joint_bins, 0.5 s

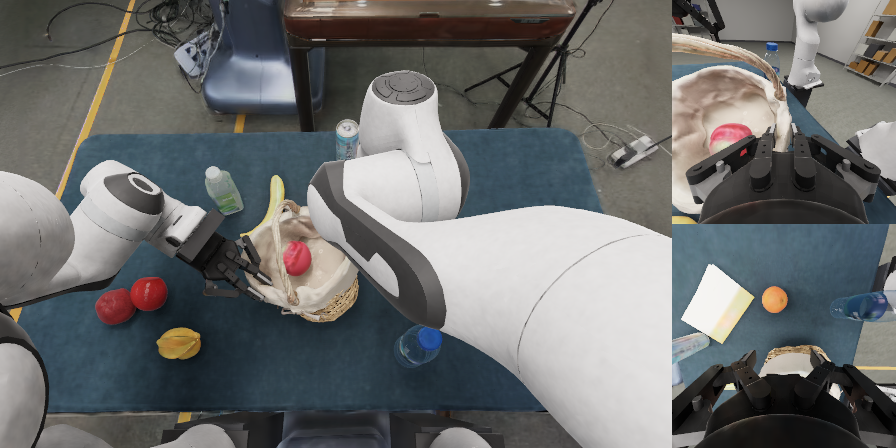R joints -1 -9 21 -140 8 129 58, 420 -80 213, -6 2 -100, -100 -5 6, 85. L joints -28 5 37 -145 -45 98 105, 312 137 164, -42 -74 -52, -90 43 11, 21. Camera 131 -24 854, 41 2 -91, 1 -100 -2

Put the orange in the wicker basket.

119 141 121 114 117 158 120 255 128 128 128 128 128 128 128 0
